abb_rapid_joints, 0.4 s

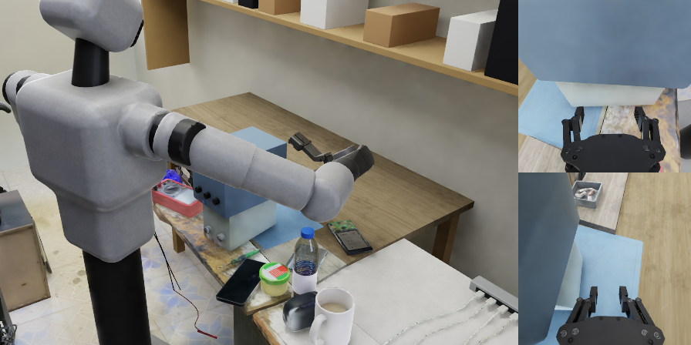R joints 53 52 -66 -70 35 3 64, 469 -187 73, 11 77 -63, 99 -14 -1, 31. L joints -31 40 50 -94 -23 9 -59, 350 -25 94, -9 -87 -48, -99 15 -8, 72. Camera -657 -843 831, 74 49 -47, 56 -83 1
T_ROB_R: MoveAbsJ [52.9,51.7,-65.9,-69.6,34.9,3.2,63.9], vmax, fine, tool0;
T_ROB_R: g_MoveTo 31.0;
T_ROB_L: MoveAbsJ [-31.5,39.9,50.4,-94.4,-22.9,9.1,-59.1], vmax, fine, tool0;
T_ROB_L: g_MoveTo 72.4;

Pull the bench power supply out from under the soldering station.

T_ROB_R: MoveAbsJ [49.7,59.4,-64.7,-72.7,38.0,-0.9,65.6], vmax, fine, tool0;
T_ROB_R: g_MoveTo 14.4;
T_ROB_L: MoveAbsJ [-31.6,39.6,50.6,-94.2,-22.7,9.2,-59.0], vmax, fine, tool0;
